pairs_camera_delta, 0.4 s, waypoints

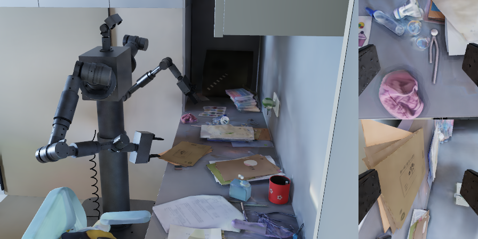R -103 139 1903, 65 6 76, 21 -97 -11, 78. L 104 -124 2372, 59 78 20, -13 34 -93, 78. Camera 860, 0 -94 -34

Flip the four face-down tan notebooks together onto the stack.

R: position x=-10 y=+40 z=+7 rotation rx=+8.4 ry=+7.0 rz=-6.7 grip=+1 | L: position x=+2 y=-1 z=-1
